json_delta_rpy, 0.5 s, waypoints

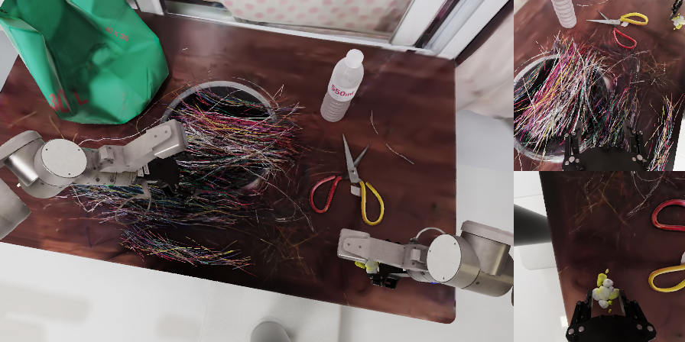R 255 -162 51, 0 15 -99, 99 -11 -1, 43. L 361 247 120, 27 -58 -77, -90 -43 0, 69. Camera 184 81 767, 31 5 -95, 17 -99 0

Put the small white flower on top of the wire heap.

{"right": {"position": {"x": 112.3, "y": 150.8, "z": 41.0}, "rotation": {"roll": 11.6, "pitch": -1.6, "yaw": -15.2}, "grip": 0.46}, "left": {"position": {"x": -0.1, "y": -0.1, "z": 0.1}, "grip": 1.00}}
